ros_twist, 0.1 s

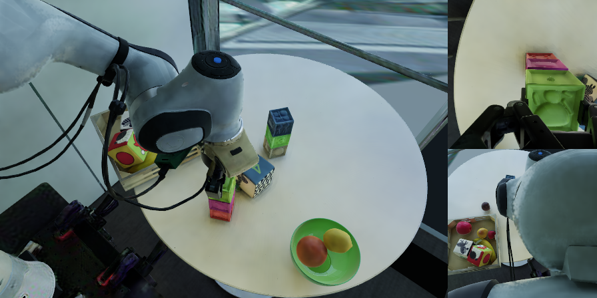R 449 -221 153, 0 0 -100, 91 42 0, 50. Camera 191 -442 758, 46 37 -81, 63 -77 0

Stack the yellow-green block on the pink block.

twist: {linear: {x: 0.003, y: -0.001, z: -0.017}, angular: {x: 0.00, y: 0.00, z: 0.00}}
gripper: {position: 0.016}
